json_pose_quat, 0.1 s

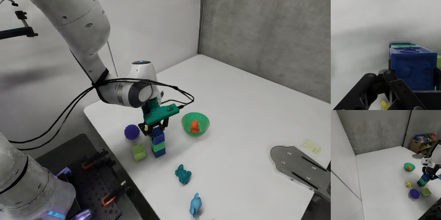R 442 -11 136, -5 -18 -98, -97 23 1, 48. Camera 180 -409 733, 46 57 -68, 75 -66 -5
{"arm": {"position": [0.442, -0.011, 0.136], "rotation": [0.075, 0.619, -0.780, 0.055], "gripper": 0.048}}

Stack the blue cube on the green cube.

{"arm": {"position": [0.444, -0.010, 0.134], "rotation": [0.071, 0.615, -0.783, 0.053], "gripper": 0.083}}
